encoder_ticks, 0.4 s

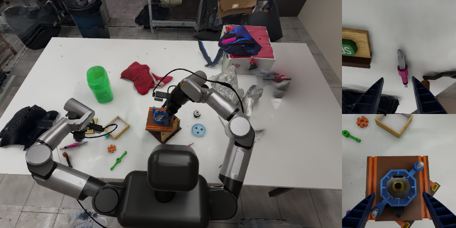R joints -118 -47 79 -66 50 -77 50, 438 38 198, 2 50 -87, 100 -3 1, 80. L joints 65 120 69 -98 -90 -89 -33, 331 510 76, -5 37 -93, -97 -24 -5, 47. Camera -130 -32 1051, 55 3 -83, 5 -100 0
706,1513,2951,1298,2619,1168,2616,80,2786,3419,2838,931,1027,1032,1673,47

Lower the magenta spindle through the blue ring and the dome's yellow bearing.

706,1513,2951,1298,2619,1168,2616,81,2782,3454,2808,954,1042,1031,1644,48
